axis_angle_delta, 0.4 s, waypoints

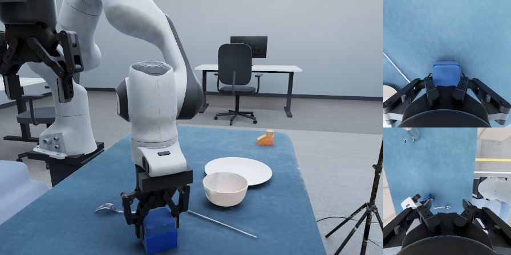R 329 -243 318, -1 -2 -100, -100 -4 1, 85. L 472 -133 31, 0 0 -100, -78 -63 0, 60. Camera 681 -619 402, -26 92 -28, 96 27 0

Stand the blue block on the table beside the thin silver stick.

left position: 0.1 0.0 0.0; rotation: -0.99 0.10 0.06 0.1; gripper: 8.5
